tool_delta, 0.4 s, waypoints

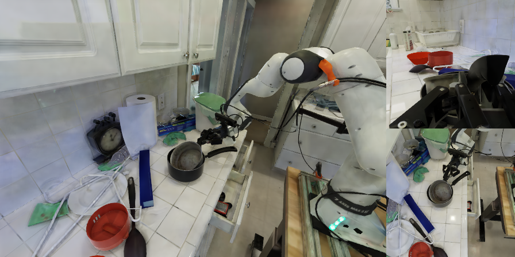R 69 443 640, -76 -3 -65, -65 4 76, 21. Camera 585, 3 50 86, 100 -6 0

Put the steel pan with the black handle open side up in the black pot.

R490505507499498498483
